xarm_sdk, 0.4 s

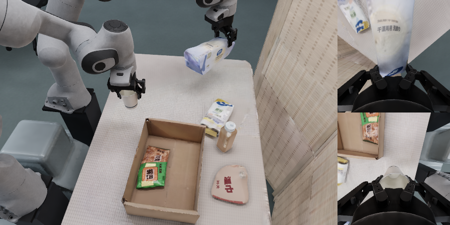R 324 127 198, -2 12 -99, -100 -8 1, 66. L 699 510 237, 11 10 -99, -68 73 0, 74. Camera 562 -532 884, -8 65 -76, 99 12 0
right.set_servo_cartesian([324.3, 126.7, 198.3, 179.2, 6.8, -85.6])
right.set_gripper_position(658)
left.set_servo_cartesian([698.8, 510.1, 236.9, -179.9, 8.7, -136.9])
left.set_gripper_position(740)

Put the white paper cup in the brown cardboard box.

right.set_servo_cartesian([347.8, 58.8, 202.2, 180.2, 6.4, -86.6])
right.set_gripper_position(660)
left.set_servo_cartesian([698.9, 510.4, 236.8, -179.9, 8.7, -136.9])
left.set_gripper_position(500)
